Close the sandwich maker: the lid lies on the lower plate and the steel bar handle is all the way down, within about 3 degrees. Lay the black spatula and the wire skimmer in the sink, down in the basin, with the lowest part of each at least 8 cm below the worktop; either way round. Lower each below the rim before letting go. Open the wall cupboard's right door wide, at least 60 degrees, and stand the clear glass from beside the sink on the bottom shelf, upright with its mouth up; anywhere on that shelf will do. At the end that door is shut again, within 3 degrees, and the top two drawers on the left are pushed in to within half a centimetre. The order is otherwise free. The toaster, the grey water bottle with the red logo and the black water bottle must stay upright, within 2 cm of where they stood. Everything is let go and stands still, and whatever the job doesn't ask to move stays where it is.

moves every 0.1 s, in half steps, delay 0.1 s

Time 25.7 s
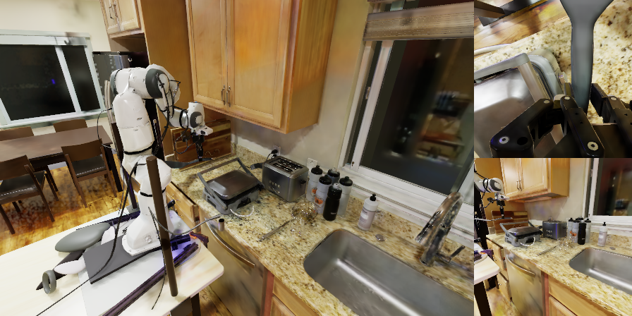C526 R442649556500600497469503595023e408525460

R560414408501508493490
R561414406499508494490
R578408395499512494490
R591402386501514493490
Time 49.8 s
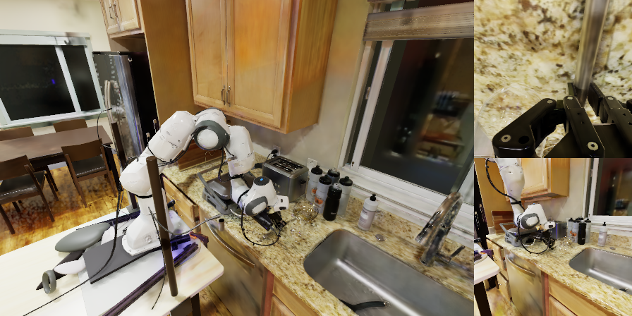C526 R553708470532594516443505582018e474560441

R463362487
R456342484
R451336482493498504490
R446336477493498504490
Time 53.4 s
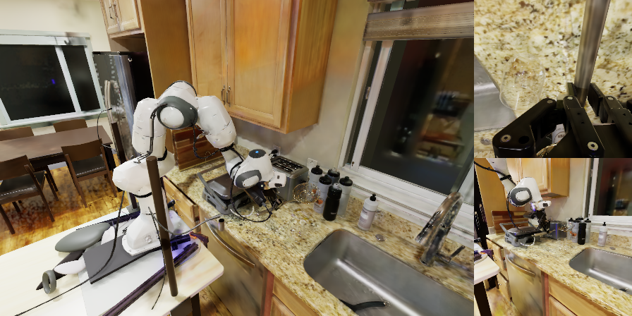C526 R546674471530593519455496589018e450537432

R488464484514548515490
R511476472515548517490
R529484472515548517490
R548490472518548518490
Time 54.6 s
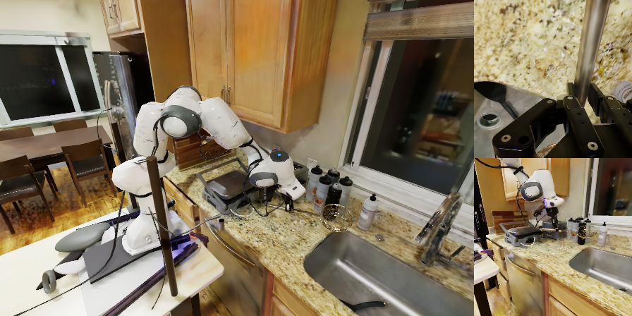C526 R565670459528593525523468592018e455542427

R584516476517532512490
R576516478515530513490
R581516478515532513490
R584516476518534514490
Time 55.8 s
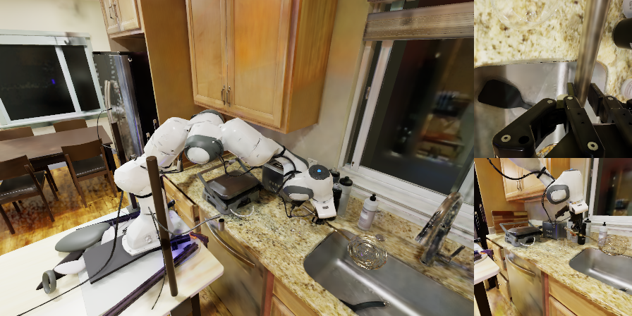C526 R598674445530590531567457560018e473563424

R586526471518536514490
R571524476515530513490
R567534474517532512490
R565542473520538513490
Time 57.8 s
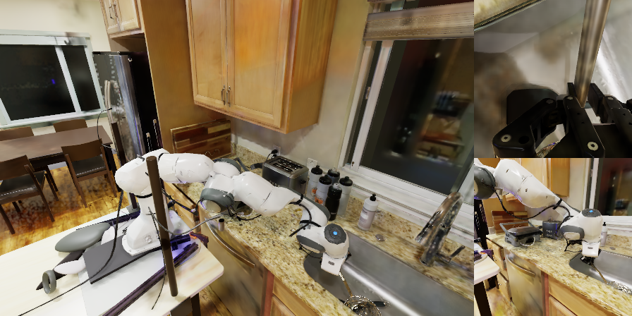C526 R609718422531588535591462514018e485609421

R502552490
R505544493
R506540499
R505534502
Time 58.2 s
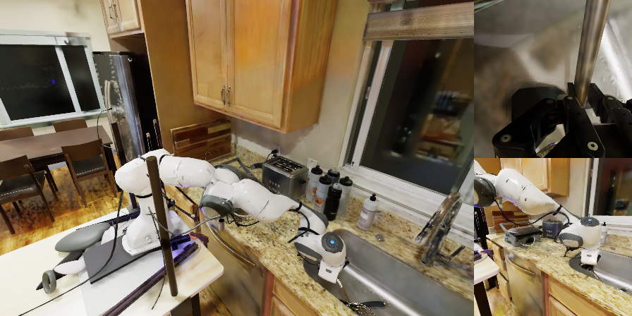C526 R609725420532588535591461513018e484616421

R504530503
R501526502
R500524500
R498524501
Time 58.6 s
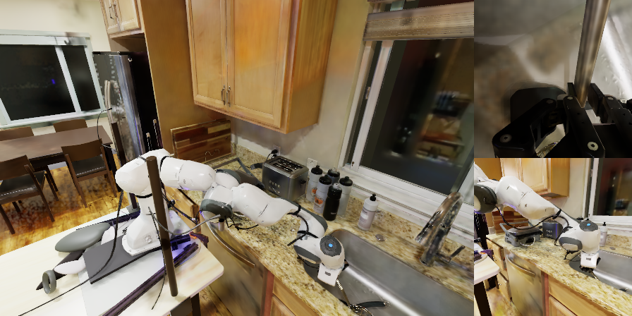C526 R609729420533588535591460512018e484621423

R498520501
R496516502
R496512502
R496508502
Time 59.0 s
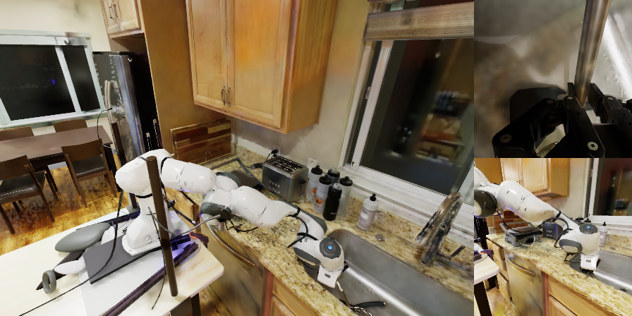C526 R610731420534587535591460512018e483625424

R495506503
R495506503
R495506503
R496504502
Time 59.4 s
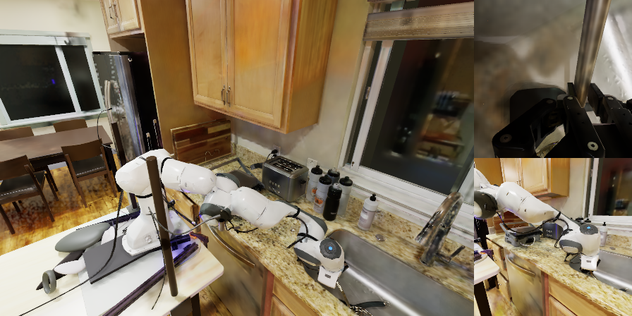C526 R609732420533587535591460513018e483626424

hold
hold
hold
hold
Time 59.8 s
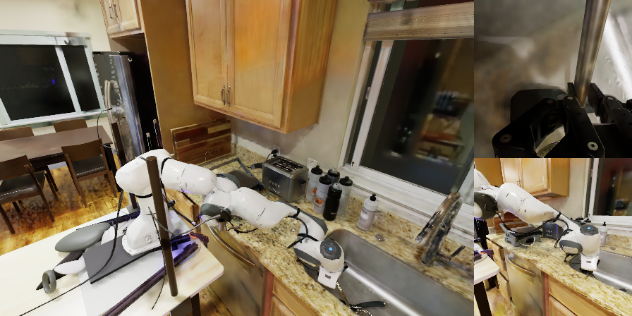C526 R609732421533587536591460514018e483627424

hold
R499500498500500500533
R499500498500500500533
R500500500500500500532
R498500501500500500525
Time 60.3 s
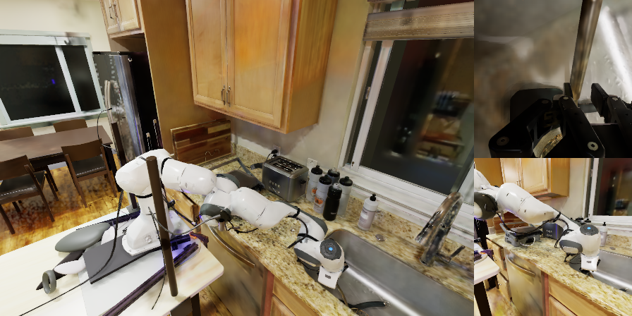C526 R609732420533587536591460514029e483627424

R498502501500500500517
R496502502500500500509
hold
hold
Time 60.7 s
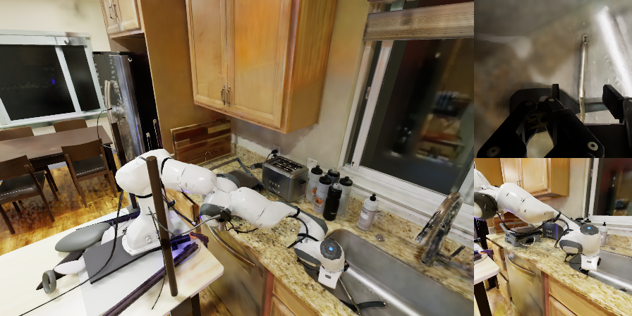C526 R609732420533587536590460515051e483627424

hold
hold
hold
R501496497
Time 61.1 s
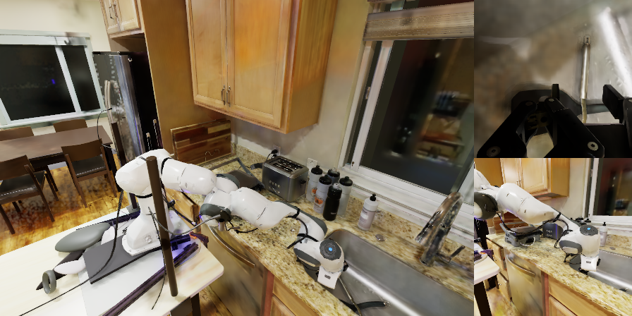C526 R609733421533587536591460515051e483627424

R501494497
R501496497
R503446501
R506400504
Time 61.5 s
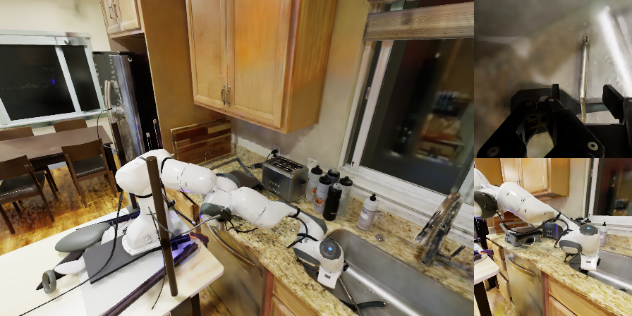C526 R609732420533587535590460514051e483624424

R504358512496494502500
R497332517491486504500
R489326523483478506500
R481332525475472508500
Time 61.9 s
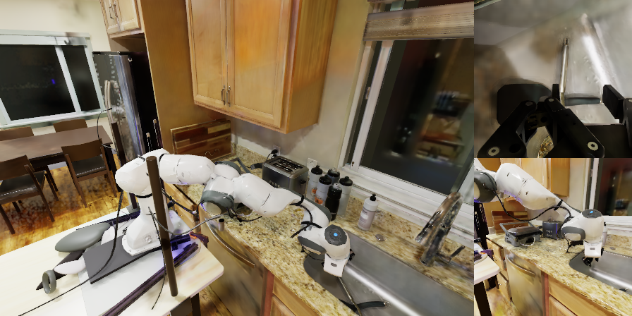C526 R613713421535587534589458518051e485609422

R470340530469468509500
R466346535465466511500
R450352543464464509495
R434356548465464506495
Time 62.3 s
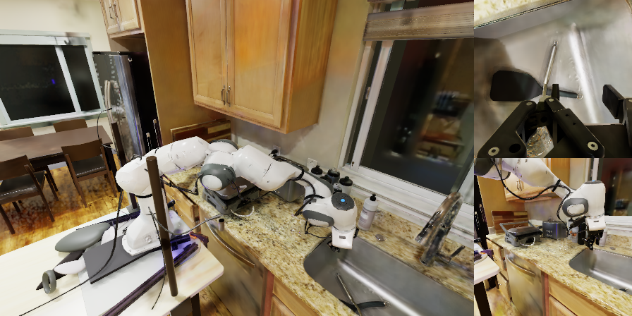C526 R613688425531591528585461535050e483586425

R411368555467466505495
R391378558469466504500
R375386564470468502500
R370390566470468497500
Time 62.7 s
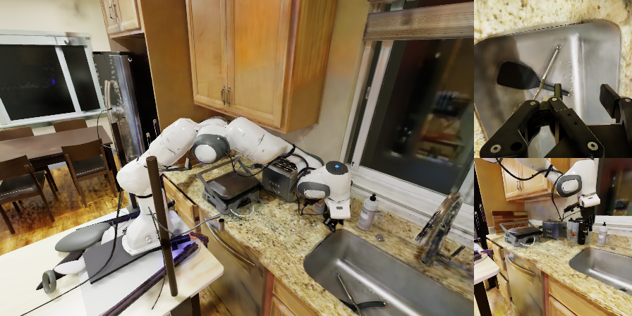C526 R604668433527594520578467552045e476565431

R368392567471468494500
R369392569471468494500
R372390570471468494500
R376388570471468492500
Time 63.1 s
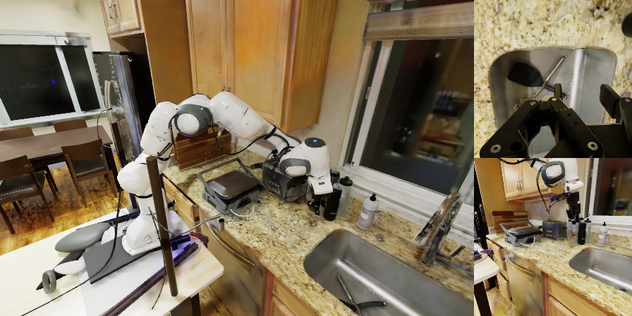C526 R587653442526596513569473567045e461545438

R382384569471468492495
R387384569471468490495
R390382570472468489495
R390380572472466489500
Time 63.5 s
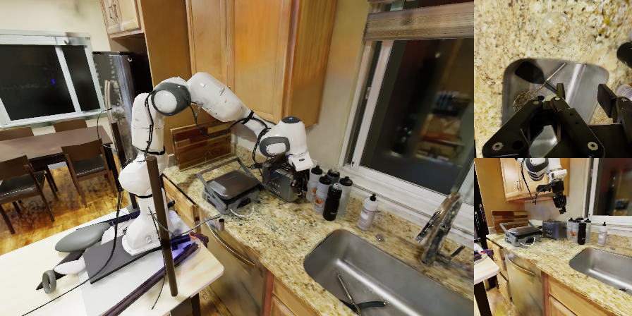C526 R569638451527596505559479578040e441532445

R392380575473466491500
R392378575471466492500
R396378583471466492500
R398378588471466492500
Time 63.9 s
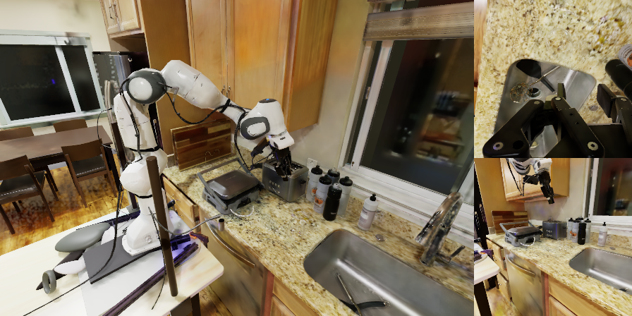C526 R552623461531595499546486588039e420525449

R404380594471466492500
R408382599471466492500
R413386605478464491500
R417388612482462491500
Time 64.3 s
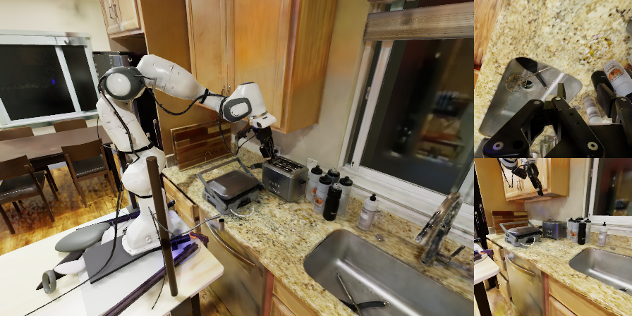C526 R536609474534594494532494595039e400524451

R433400604488466490500
R446412598492470493500
R456422595495472494500
R470436579496478497500
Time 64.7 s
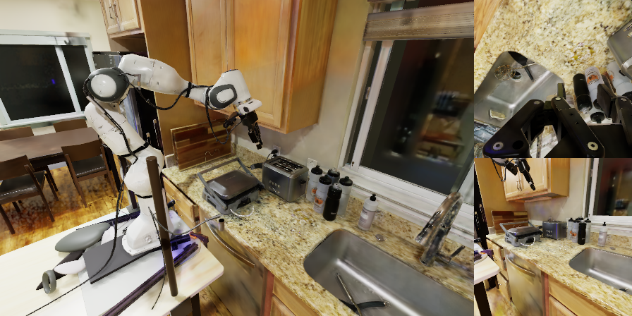C526 R524597487539592495517498598039e387526450

R473440585498478496500
R473438591498476496500
R470432602498474496500
R475436590499478498500
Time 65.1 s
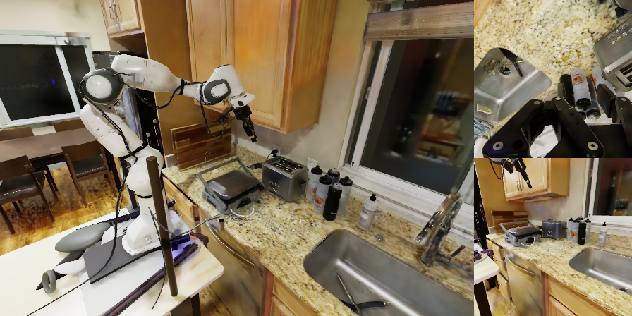C526 R518593495540591498508499600039e382528449

R475432595499478498500
R475430599499478498500
R472428610499476498500
R477432598499478498500
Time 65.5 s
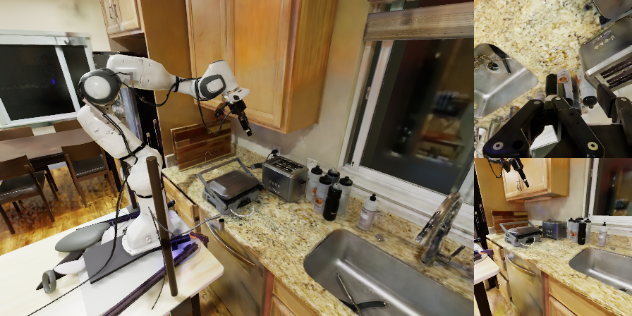C526 R513588505542591502499498600039e380528447

R475432599499478498500
R473430600499476498500
R469428609498476496500
R474434597499478498500
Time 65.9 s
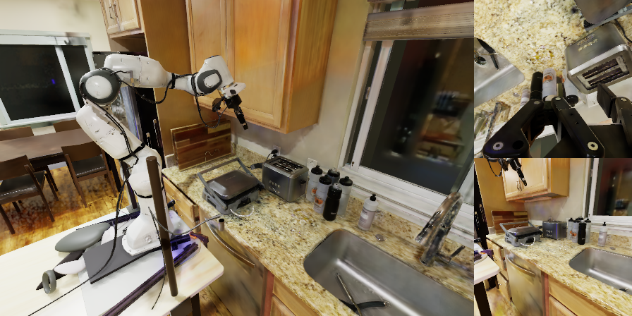C526 R508584515542590506490498600039e379528446

R472434601499478498500
R472432605501476497500
R467430614501476497500
R473436603500478500500
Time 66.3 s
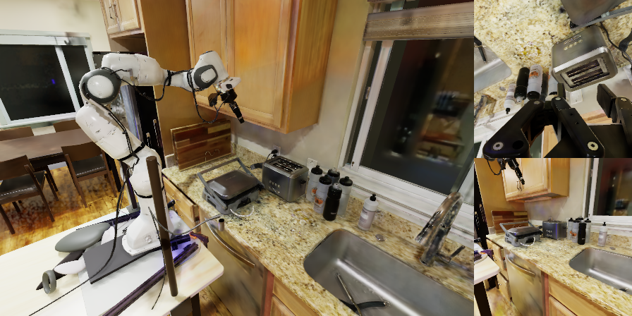C526 R503579525544589509482498598039e379528446

R472436605500478500500
R473434609500476500500
R469432618500474500500
R473438604500478500500
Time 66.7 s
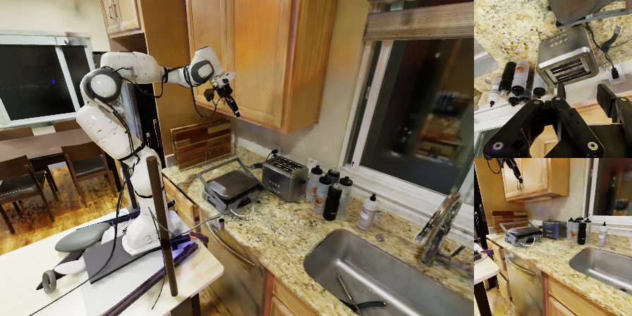C526 R498574535544589513473499596039e380528446

R471438608500478500500
R469436609500476500500
R464432618500474500500
R471436604500478500500
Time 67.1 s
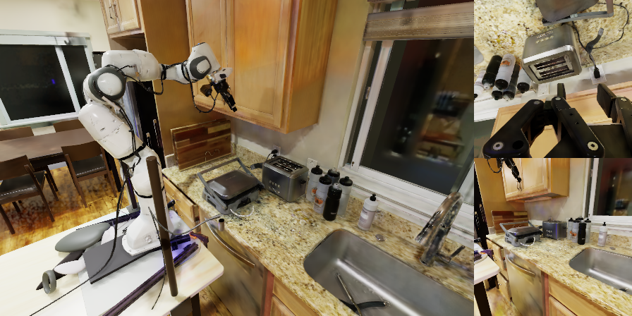C526 R493569545544588517465499594039e383527447

R469436604500478500500
R470434606500476500500
R464430613500474500500
R472436601500478500500
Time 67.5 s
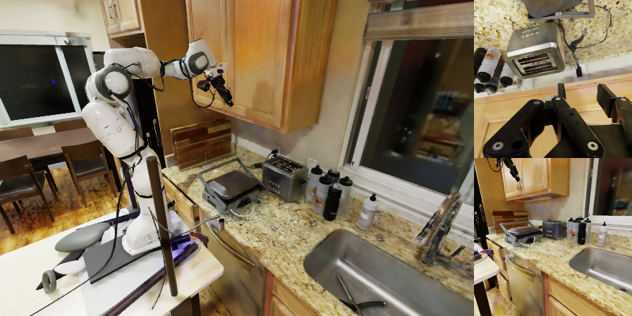C526 R488564556543588522456499590039e386526449

R471434604499478498500
R471434604499478498500
R469430609498476496500
R474434597499480498500
